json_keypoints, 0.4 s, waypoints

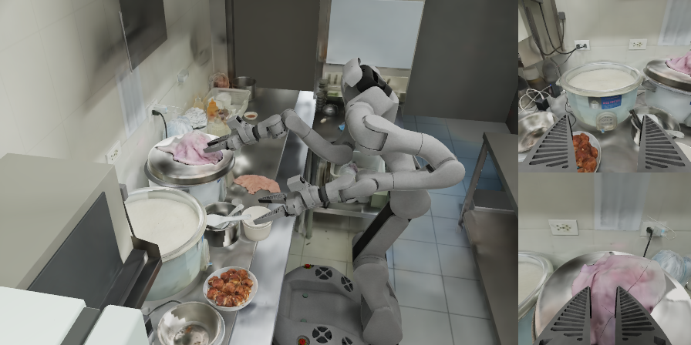R 607 -99 365, 89 -11 -44, -11 -99 3, 43. L 330 267 333, 92 2 -39, 1 -100 -3, 119. Camera 134 1563 1402, 12 -82 -56, -99 -15 0
{"right": {"points": [500.3, -86.2, 417.7, 610.6, -67.5, 363.9, 603.9, -130.5, 365.6]}, "left": {"points": [219.4, 264.4, 380.6, 330.6, 197.9, 331.4, 328.6, 336.7, 335.3]}}

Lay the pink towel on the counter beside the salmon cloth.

{"right": {"points": [548.0, -56.0, 423.4, 657.3, -38.3, 367.1, 650.0, -102.2, 369.7]}}
